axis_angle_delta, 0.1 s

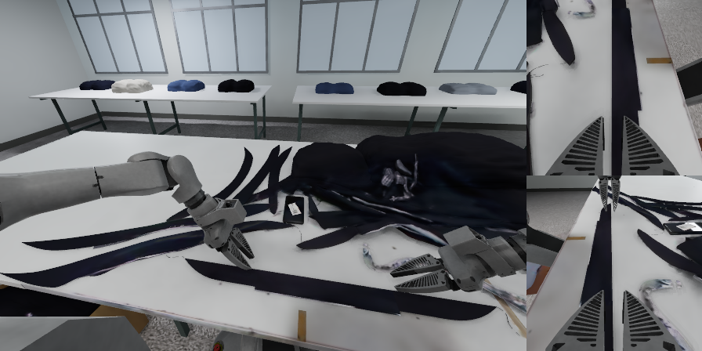R 106 -327 47, 16 73 -67, 98 -21 0, 30. L 177 85 46, -9 -49 -87, -98 19 0, 30. Base. Camera -235 27 593, 85 1 -52, 0 -100 -2

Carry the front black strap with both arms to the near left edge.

right position: -0.4 -0.1 -0.6; rotation: -0.01 0.39 0.92 0.6; gripper: 3.0
left position: 0.1 0.0 -0.3; rotation: 0.90 -0.41 -0.11 0.1; gripper: 2.9
base: 0.0 0.0 0.0
